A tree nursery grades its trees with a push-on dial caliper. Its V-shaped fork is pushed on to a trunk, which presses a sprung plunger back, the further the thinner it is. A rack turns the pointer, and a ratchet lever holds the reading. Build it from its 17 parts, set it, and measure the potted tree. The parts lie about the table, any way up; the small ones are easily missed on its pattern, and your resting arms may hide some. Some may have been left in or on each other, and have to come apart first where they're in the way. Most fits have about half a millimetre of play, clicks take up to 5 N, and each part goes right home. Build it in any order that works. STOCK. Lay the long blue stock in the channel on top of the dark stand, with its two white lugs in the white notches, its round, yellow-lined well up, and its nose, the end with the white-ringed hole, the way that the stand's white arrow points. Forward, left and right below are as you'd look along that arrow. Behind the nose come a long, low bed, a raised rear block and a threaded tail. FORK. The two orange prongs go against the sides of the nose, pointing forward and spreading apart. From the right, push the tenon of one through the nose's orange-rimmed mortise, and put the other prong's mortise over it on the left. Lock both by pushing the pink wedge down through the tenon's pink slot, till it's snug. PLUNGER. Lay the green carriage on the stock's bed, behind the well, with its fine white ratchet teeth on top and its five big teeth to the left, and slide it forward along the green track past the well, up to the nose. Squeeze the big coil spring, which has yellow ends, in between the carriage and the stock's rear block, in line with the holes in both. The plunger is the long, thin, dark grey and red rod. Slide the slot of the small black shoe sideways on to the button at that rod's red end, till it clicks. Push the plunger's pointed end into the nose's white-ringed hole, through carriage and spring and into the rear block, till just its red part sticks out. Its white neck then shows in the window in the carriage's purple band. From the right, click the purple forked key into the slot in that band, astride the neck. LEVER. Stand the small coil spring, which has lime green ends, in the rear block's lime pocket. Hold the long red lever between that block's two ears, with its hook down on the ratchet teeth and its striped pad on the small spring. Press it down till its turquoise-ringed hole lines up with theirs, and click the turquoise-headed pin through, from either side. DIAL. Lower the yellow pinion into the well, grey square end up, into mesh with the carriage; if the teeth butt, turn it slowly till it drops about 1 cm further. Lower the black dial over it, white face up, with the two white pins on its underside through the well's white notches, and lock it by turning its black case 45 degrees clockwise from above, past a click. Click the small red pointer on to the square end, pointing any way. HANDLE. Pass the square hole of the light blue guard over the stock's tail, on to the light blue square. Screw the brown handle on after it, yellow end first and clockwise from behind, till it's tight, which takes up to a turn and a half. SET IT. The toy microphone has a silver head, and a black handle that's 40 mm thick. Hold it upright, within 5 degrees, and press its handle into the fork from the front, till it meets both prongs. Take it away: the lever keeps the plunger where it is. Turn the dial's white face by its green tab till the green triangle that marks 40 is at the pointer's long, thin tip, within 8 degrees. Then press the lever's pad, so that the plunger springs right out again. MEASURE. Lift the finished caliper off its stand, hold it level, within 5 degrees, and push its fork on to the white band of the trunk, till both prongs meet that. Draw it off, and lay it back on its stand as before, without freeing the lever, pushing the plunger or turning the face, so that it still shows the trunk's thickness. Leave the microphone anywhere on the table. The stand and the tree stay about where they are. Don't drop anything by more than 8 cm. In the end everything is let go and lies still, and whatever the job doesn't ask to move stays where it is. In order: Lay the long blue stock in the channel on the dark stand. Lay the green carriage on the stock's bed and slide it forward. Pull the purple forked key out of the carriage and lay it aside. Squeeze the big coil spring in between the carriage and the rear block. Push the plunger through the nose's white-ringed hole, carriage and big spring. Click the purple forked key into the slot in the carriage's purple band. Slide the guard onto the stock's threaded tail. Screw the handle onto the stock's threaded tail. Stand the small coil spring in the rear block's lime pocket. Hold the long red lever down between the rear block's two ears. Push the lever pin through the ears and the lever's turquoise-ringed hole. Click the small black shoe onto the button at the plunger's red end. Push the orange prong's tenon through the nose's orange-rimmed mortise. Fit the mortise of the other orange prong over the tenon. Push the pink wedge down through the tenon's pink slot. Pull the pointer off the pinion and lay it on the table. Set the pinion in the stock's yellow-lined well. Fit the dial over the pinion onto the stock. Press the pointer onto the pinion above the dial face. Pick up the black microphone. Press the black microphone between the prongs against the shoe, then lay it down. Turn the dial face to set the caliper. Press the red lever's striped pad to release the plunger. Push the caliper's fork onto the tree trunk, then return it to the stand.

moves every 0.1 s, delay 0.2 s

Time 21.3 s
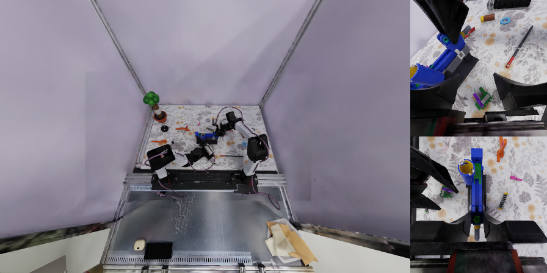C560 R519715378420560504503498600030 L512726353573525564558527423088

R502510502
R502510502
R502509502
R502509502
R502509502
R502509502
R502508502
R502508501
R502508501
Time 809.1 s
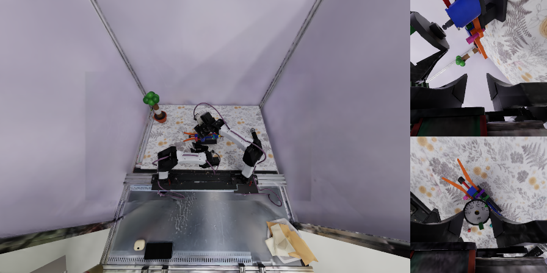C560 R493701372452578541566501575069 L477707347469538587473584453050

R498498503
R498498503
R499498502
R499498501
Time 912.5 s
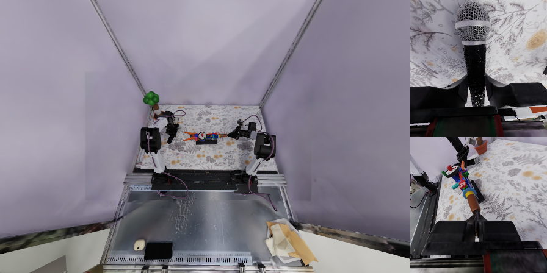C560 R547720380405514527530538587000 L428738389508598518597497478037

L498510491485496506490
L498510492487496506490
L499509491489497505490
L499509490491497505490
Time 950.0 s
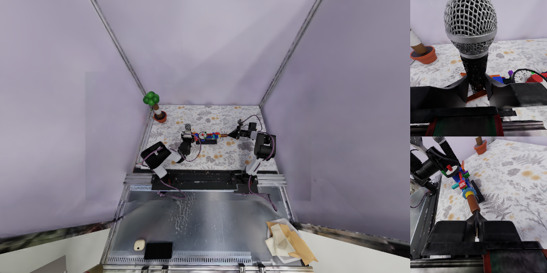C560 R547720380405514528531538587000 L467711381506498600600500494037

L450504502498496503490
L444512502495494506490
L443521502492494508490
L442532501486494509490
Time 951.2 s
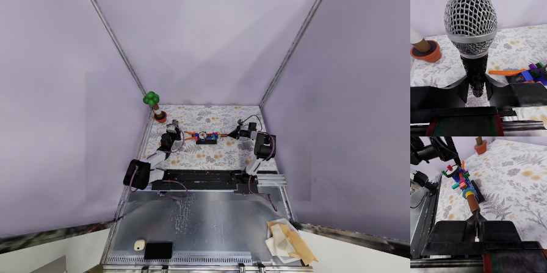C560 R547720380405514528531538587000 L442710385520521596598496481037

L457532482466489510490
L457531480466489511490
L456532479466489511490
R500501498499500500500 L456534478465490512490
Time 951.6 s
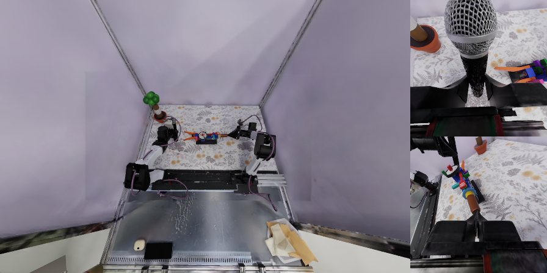C560 R547720380405514528531538587000 L438710384519544588598493482037

R500502496498499500500 L456535476465490513490
R504500495 L457533475466492513490
R508497494496500500500 L458532475466492514490
R511492497494502499514 L457533474466493513490
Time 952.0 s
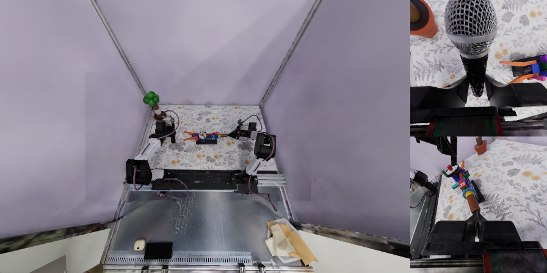C560 R547720380405514527531537588000 L433712383516565574599490487037

R515488500494504498509 L457534473466493513490
R515482504494507495527 L457535470466494513490
R515476508496510492517 L457535468465494513490
R509472509497513487531 L458534468465495513490
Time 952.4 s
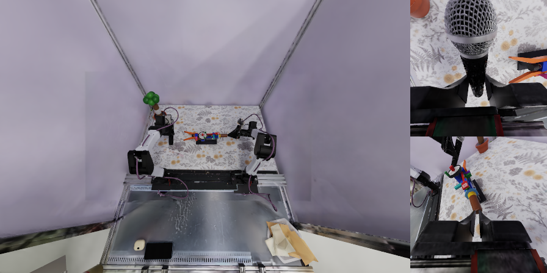C560 R547718379405515525530541586013 L429717381513582555599490492037

R503472511497517483519 L458534467465496513490
R498482510497518482513 L458533468465496513490
R498495509495519482500 L458532469466497513490
R501506509493521483500 L459530473471498513490
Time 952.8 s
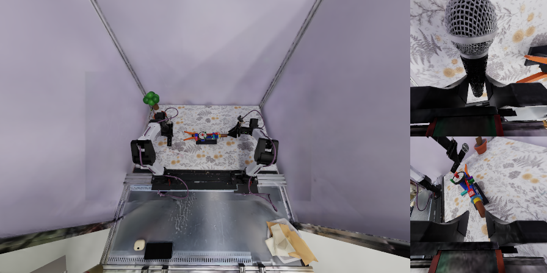C560 R544707378407522529535539585045 L425724379511594533599489496037

R503509510493522483500 L460529476476498513490
R496507507495523481500 L463526475482499512490
R489502505497524478500 L465524477486499512490
R490501506498524479500 L467519478488500512490
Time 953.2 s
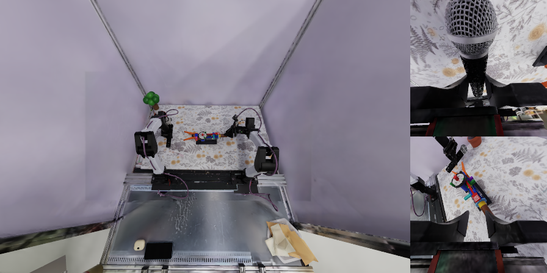C560 R538705375413535534547539579045 L422731379510598515599490500037

R490501507498525480500 L468520477489500512490
R493503507497526480500 L469522476489500512490
R492502508497526480500 L469523475489500512490
R489495507499525480500 L469524473488500512490
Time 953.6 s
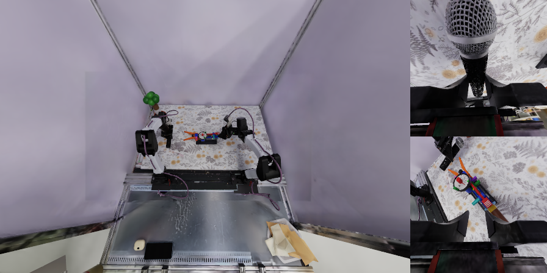C560 R526704370422549539558532575045 L422733380510599513600490500037

R489488511502525481500 L469525471487500511490
R489487512503525481500 L469524471487500511490
R489489511503523481500 L469523470487500511490
R491494513502523481500 L469522469487500511490
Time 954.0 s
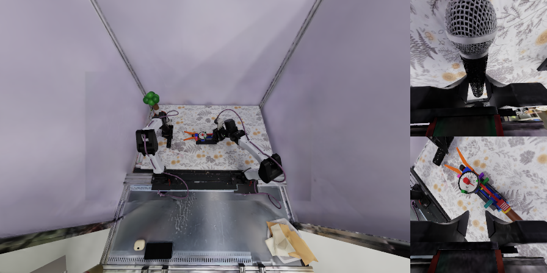C560 R514703363434563541567525569045 L422736381510599514600490500037

R495497514502521482500 L470522469487500511490
R500497516503520484500 L470521469487500511490
R508497520504519488500 L470520469487500511490
R510495523505517490500 L470518469487500511490
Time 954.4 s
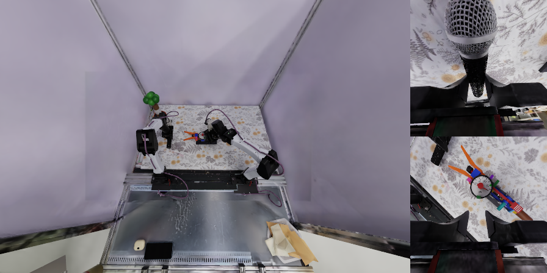C560 R503700358446572543574516565045 L421737380510599514600490500037

R509494525506515492500 L470517469487500511490
R505492526507514492500 L470517469487500511490
R504491525507512493500 L470517469487500511490
R505492525507512493500 L472514472488500511490
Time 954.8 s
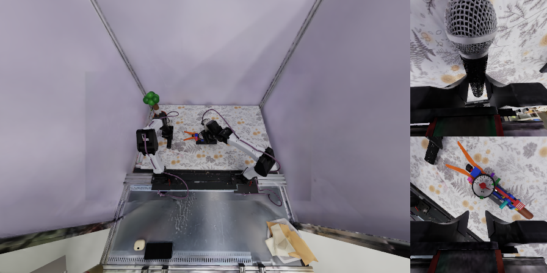C560 R501700357453576545578512562045 L421738380509599513600490500037

R507492525507512494500 L479508480491501509490
R507492525507512494500 L486502488495501508490
R506492525507512494500 L492499494497501505490
R508493525507511495500 L495499497499500503490
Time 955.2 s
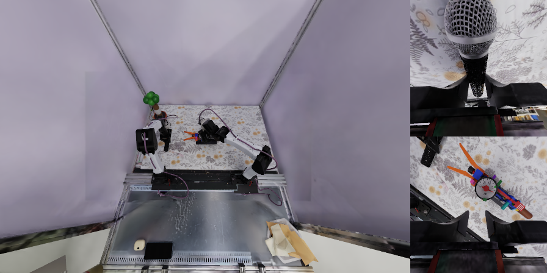C560 R498699357456578545579509561045 L415742374504600505600496501037

R510494525507511496500 L498499498
R513496525507511496500 L499499498
R513495526507511497500
R512494526508511497500
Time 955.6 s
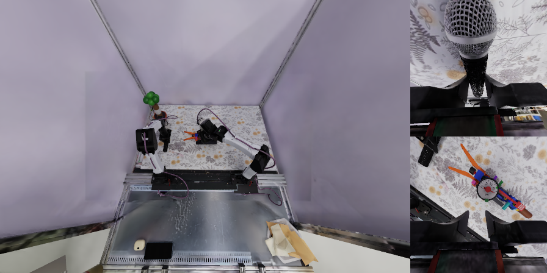C560 R496698357458579545579507561045 L414742373501600503600499500037

R511494526508511497500
R510495524507510498500
R509496520506508498500
R508497515505506499500
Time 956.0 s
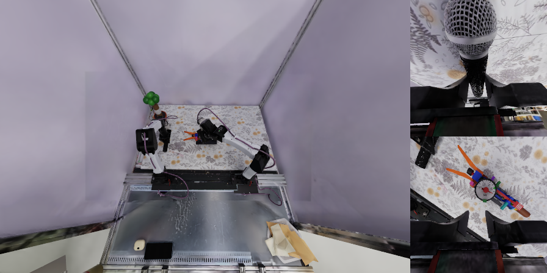C560 R497698358461579548581505559045 L414742373501600503600499500037

R505497511504504499500
R501497506503502500500
R499498503
R498498501
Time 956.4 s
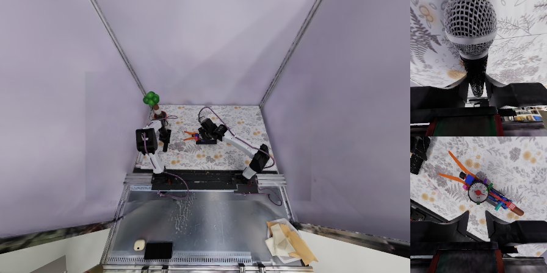C560 R499697362465578553584501554045 L414742373501600503600500500037

R498499500
hold
hold
R499501498
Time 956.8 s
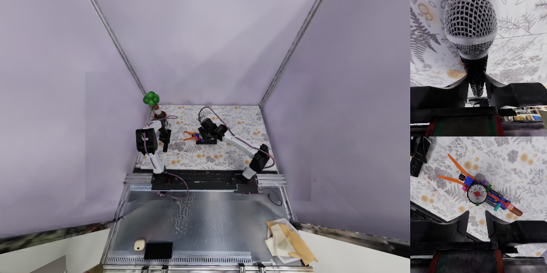C560 R499697363466577554585500553045 L414742373500600503600500500037

R499501498
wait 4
L500499499499500500517
L500499498498500500517
L500492497498500500515
L500486499
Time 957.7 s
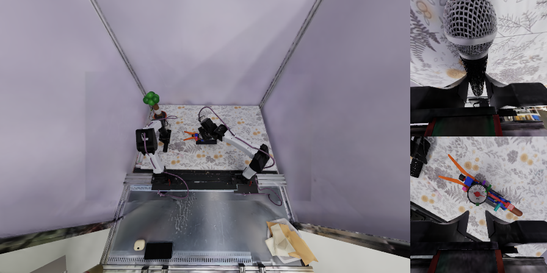C560 R499697363465577554585500553045 L414742372501600502600499501045

L500479502
L499472507503500500500
L498466514506500500500
L498463519508500501500
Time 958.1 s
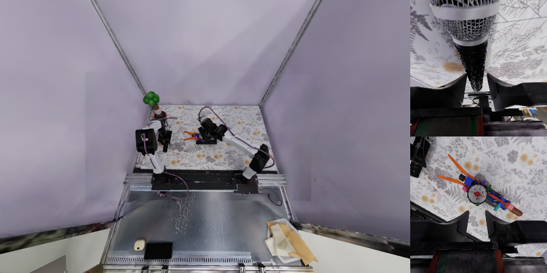C560 R499697363465577554585500553045 L414739368501600496600499501053

L499473516507500501500
L499483512505500501500
L499492510504500500500
L499495511503500500500
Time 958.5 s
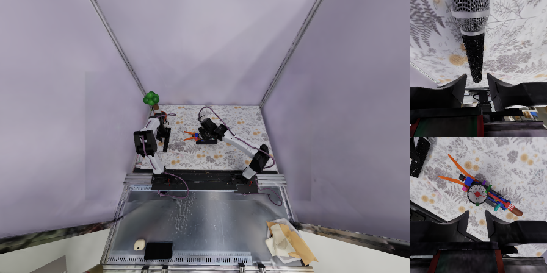C560 R499697363465577554585501553045 L414731370501600500600499501053

L499495513504500500500
L499496513505501500500
L499497513504501501500
L499500509503501500500
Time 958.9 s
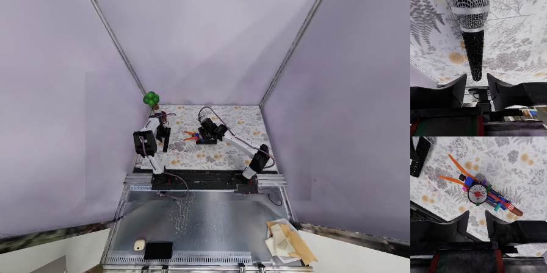C560 R499697363465577554585501553045 L414730370501600500600499501053

L499500507
L499502504
L500502502
L500502502
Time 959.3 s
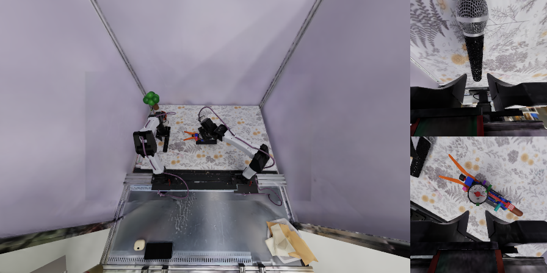C560 R499697363465577554585501553045 L414729372501600502600499501053

L500502501
L500502500
L500502500
L500502500
L500502499
hold
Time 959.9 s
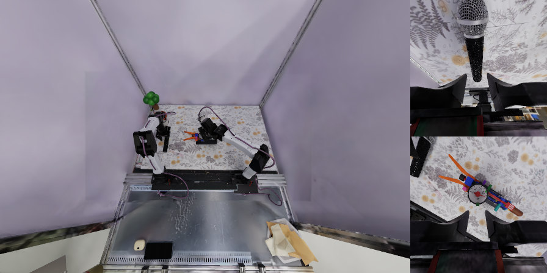C560 R499697363465577554585501553045 L414729372500600503600500501053

hold
hold
R498505504500500501488
R496509509501500501488
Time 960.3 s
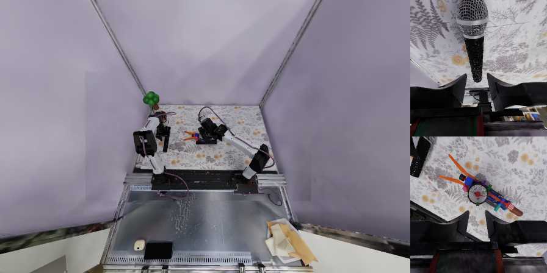C560 R499697363465577554585501553045 L414729372500600502600500500053

R495514510501500501484
R496518510500500500492
R498516508500500500494
R498513507
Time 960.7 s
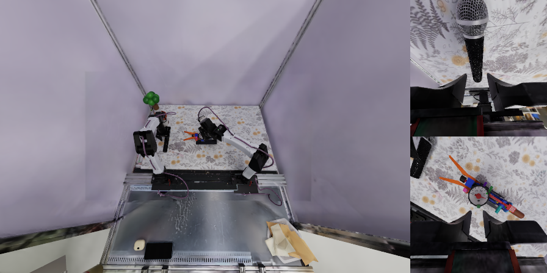C560 R498699364465576554584501554030 L414729372500600502600500500053

R499511506
R499509506
R500510506
R500511506500500499500
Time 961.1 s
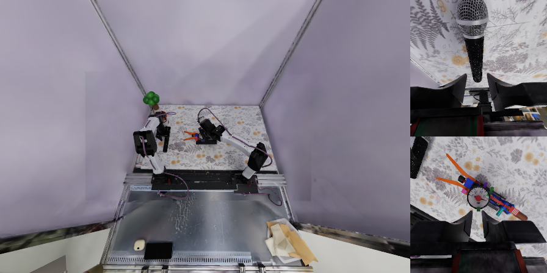C560 R497702365465577554585502553027 L414729372500600502600500500053

R501513505
R501512504
R502509503
R502505503
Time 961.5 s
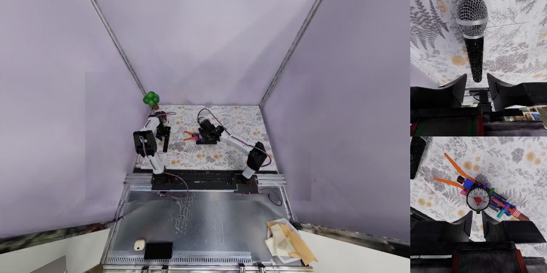C560 R497705366465577553585502553027 L414729372501600502600499500053

R501503503
R502503503
R502504503
R502503502
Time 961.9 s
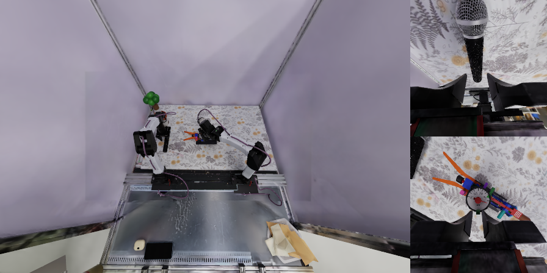C560 R497706366465577553585502553027 L414729372501600502600499500053

R501502501
hold
hold
hold
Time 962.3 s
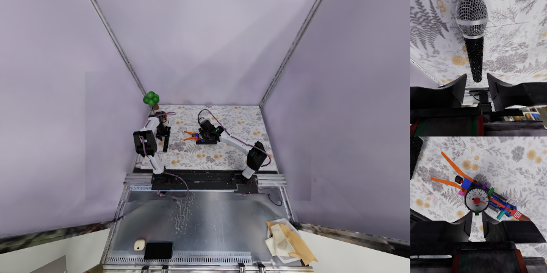C560 R497706367465577554585502552027 L414729372501600502600499500053

hold
R500501499500500499474
R500501500500500499474
R500501500500500500485
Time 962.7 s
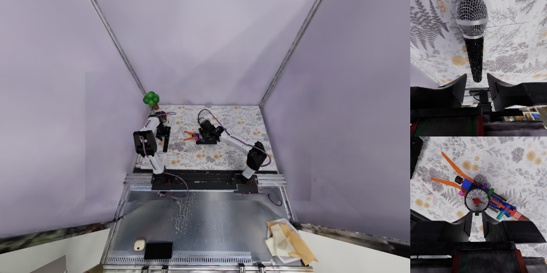C560 R497706367465577554585501553021 L414729372501600502600499500053

R500500500500500500492
R500500500500500500492
R500500500500500500492
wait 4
R501501499500506500492
R502501499499513499492
R502501498499517499492
R503501499499520498492
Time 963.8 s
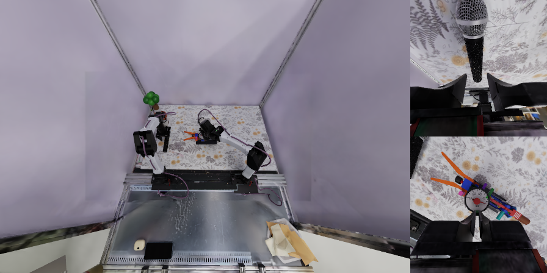C560 R497706367465577554585501552010 L414729372501600502600499500053

R503501499499521498492
R503502499499521498492
R503502498499522498492
R503502498499522498492
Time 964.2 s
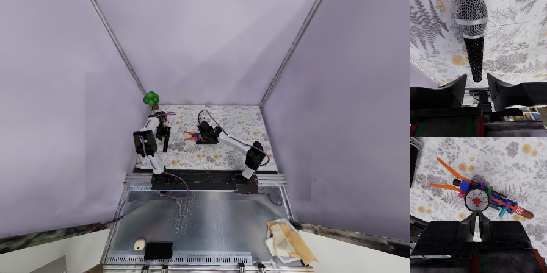C560 R496706367473577558591501540010 L414729372501600502600499500053

R503501498499522498492
R504502498499522498492
R504502498499521498492
R504502497500521498492
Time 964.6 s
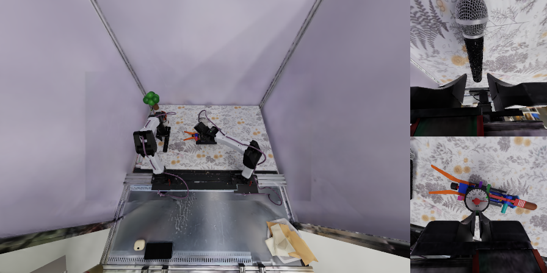C560 R496706366484577561597501525010 L414729372501600502600499500053

R504502497500521498492
R504502497500521498492
R502501498499519498492
R500500499500516499492
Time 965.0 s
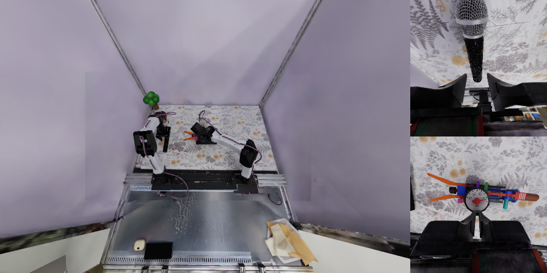C560 R495706366494577563600500509010 L414729372501600502600499500053

R498500499500513499492
R498500500501511500492
R499500500501508500492
R499500500501506500492
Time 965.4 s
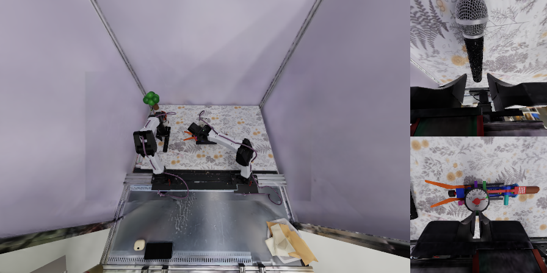C560 R494706366503578563600499497010 L414729372501600502600499500053

R499500500501504500492
R499500500501504500492
R499500500501503500492
hold
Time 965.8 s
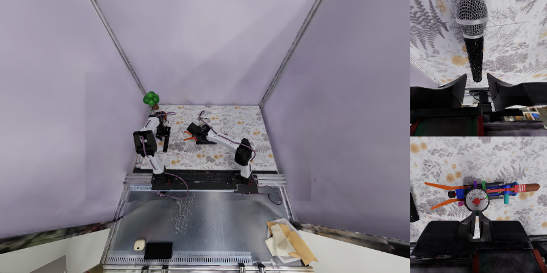C560 R494706366504578563600500493010 L414729372501600502600499500053

hold
hold
hold
hold
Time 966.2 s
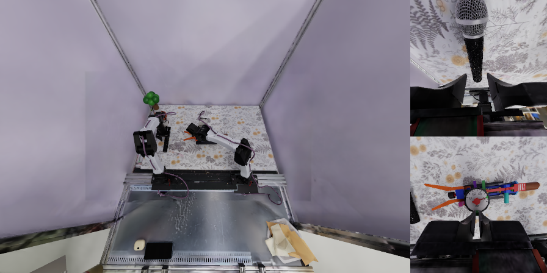C560 R494706366506577563600500491010 L414729372501600502600499500053

hold
R501500499500500499516
R502500498499500499516
R504496495499500498514
R505487492
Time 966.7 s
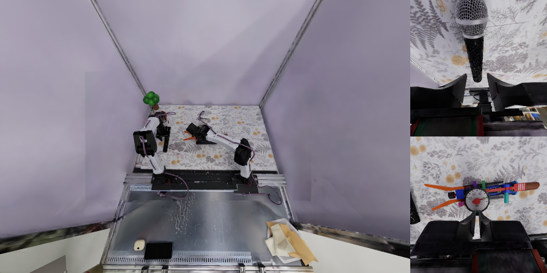C560 R494707366507577563600499490017 L414729372501600502600499500053

R503476489
R501468488501498501500
R502472491
R507482493
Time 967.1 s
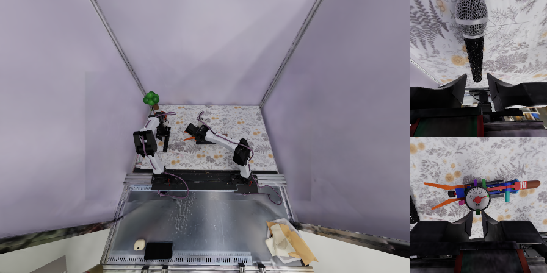C560 R492705365507578563600499490024 L414729372501600502600499500053

R510489495
R510489496
R509489497
R508489497
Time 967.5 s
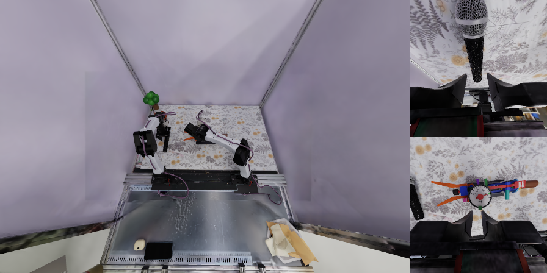C560 R491703364505578563600500491024 L414729372501600502600499500053

R507489497
R506489498
R504488499
R503490500
